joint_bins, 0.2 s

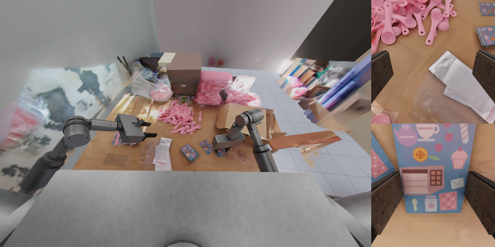R joints 106 -108 -92 -111 7 121 13, 350 -230 15, 0 0 -100, 16 -99 0, 60. L joints 89 94 -66 -134 -25 76 6, 408 191 148, 39 -59 -71, -83 -56 1, 78. Torso joints 316. Base. Head 0 52. Camera 83 0 637, 61 0 -79, 1 -100 1

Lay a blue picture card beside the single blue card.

125 131 131 126 130 128 125 188 128 128 128 128 128 128 128 255 128 128 128 128 128 128
